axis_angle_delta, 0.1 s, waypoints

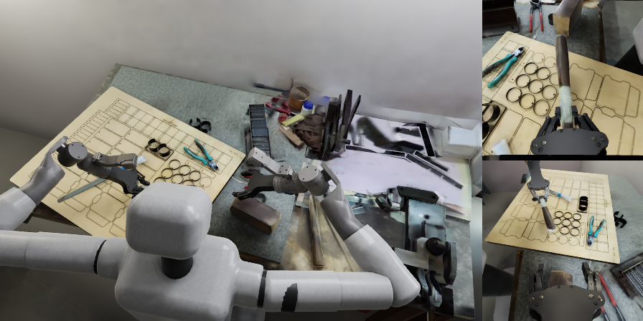R 337 -76 178, 12 83 -55, 99 -14 -1, 71. L 303 242 101, 9 -71 -70, -99 -14 1, 22. Camera -220 -187 1194, 53 10 -84, 20 -98 0

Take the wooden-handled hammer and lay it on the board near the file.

right position: 0.0 0.0 0.1; rotation: -0.83 0.45 -0.33 0.3; gripper: 7.2
left position: -1.4 3.7 -1.5; rotation: 0.27 0.19 0.95 4.3; gripper: 0.0
